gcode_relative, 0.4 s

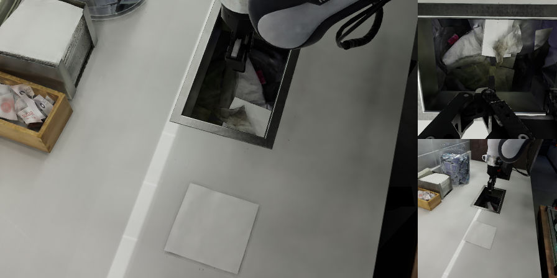R 503 -58 60, -2 -1 -100, -5 100 -1, 48. Camera 368 503 907, 15 -41 -90, -94 -33 0

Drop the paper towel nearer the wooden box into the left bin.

G91 G1 X0.0 Y0.0 Z64.8 A0.0 B0.1 C0.1 S87.6
